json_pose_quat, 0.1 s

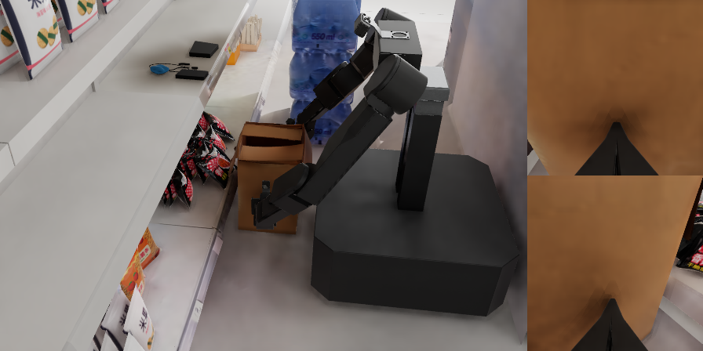R 370 -318 190, 56 82 -13, 82 -57 0, 0. L 371 -36 191, 10 -99 -7, -99 -10 1, 0. Camera 155 1563 1371, 12 -82 -56, -99 -14 0
{"right": {"position": [0.370, -0.318, 0.190], "rotation": [0.307, -0.664, -0.349, -0.585], "gripper": 0.000}, "left": {"position": [0.371, -0.036, 0.191], "rotation": [0.461, 0.544, -0.487, 0.504], "gripper": 0.000}}

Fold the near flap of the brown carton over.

{"right": {"position": [0.386, -0.301, 0.195], "rotation": [0.320, -0.654, -0.349, -0.590]}, "left": {"position": [0.384, -0.047, 0.201], "rotation": [0.466, 0.532, -0.492, 0.508]}}
